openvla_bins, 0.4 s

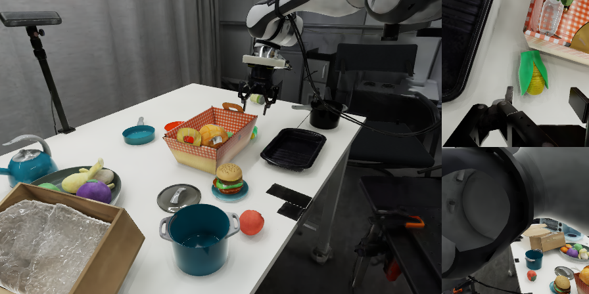R 117 -123 993, -18 98 12, -96 -20 19, 68. Camera 459, -2 -87 -48

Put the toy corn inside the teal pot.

123 156 131 128 127 126 197
